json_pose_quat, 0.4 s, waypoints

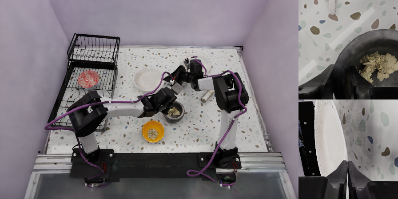R 441 -46 57, 49 76 -42, -6 -45 -89, 3. L 257 -56 82, 59 -48 -65, -63 -77 -1, 19. Camera -195 32 942, 49 1 -87, 4 -100 1
{"right": {"position": [0.441, -0.046, 0.057], "rotation": [0.499, -0.829, 0.156, -0.201], "gripper": 0.003}, "left": {"position": [0.257, -0.056, 0.082], "rotation": [0.140, 0.854, -0.307, 0.397], "gripper": 0.019}}

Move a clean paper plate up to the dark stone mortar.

{"right": {"position": [0.368, -0.047, 0.071], "rotation": [0.529, -0.809, 0.131, -0.222], "gripper": 0.000}, "left": {"position": [0.256, -0.058, 0.082], "rotation": [0.140, 0.854, -0.308, 0.395], "gripper": 0.000}}
